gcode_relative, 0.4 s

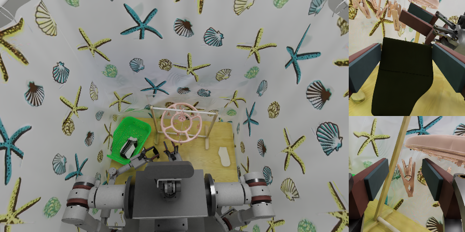R 404 17 237, 86 37 35, 25 -91 34, 47. L 352 105 190, 53 -85 -7, -84 -53 11, 66. Camera -95 -10 1450, 50 -2 -86, -2 -100 1

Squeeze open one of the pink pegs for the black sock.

T1 G91 G1 X6.6 Y2.8 Z2.9 A0.0 B0.0 C0.0 S46.0
T2 G91 G1 X0.0 Y0.0 Z0.0 A0.0 B0.0 C0.0 S60.8
